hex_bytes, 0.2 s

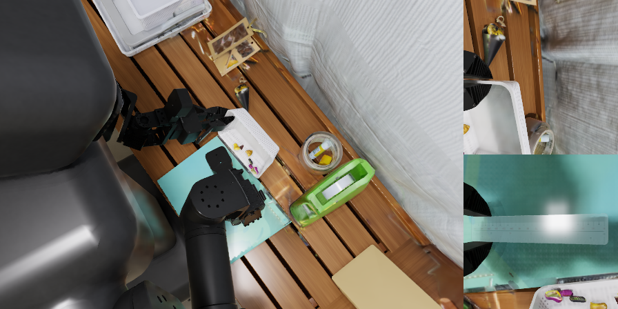R 33 1071 107, 6 99 -9, 88 -1 48, 30. L -8 1024 342, 84 47 28, 36 -8 -93, 3. Camera 1104, 0 97 23, 100 0 0

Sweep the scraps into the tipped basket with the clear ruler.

67170180683481D933FFF8467EF8197D96DF79DFFF
